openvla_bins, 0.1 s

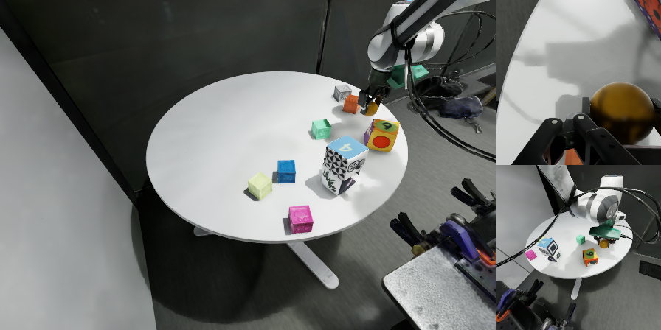R 459 -209 904, 7 68 73, -89 38 -26, 56. Camera 602, -8 -69 -71

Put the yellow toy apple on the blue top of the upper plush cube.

122 127 116 128 128 128 48
